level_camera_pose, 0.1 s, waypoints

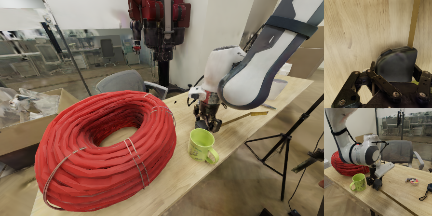R 183 385 363, -1 100 1, 38 1 -92, 75. Camera 408, -2 58 82, 100 4 0
R546596341499600501538501408075

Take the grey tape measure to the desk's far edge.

R546587339500600500539500408034
